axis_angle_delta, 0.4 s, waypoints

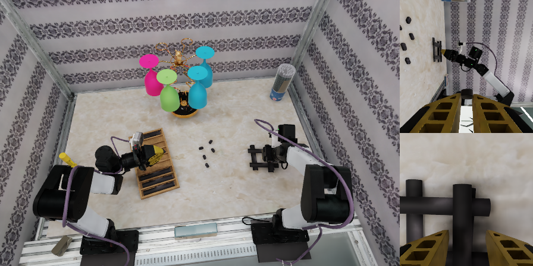R 304 -338 35, 41 -3 -91, -5 -100 0, 38. L 269 112 175, 24 -97 0, 1 0 100, 10. Camera -127 -14 933, 53 -2 -85, -5 -100 0

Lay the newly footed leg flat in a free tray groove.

right position: -0.1 0.4 -0.9; rotation: 0.31 -0.95 -0.04 1.1; gripper: 3.9
left gripper: 0.4
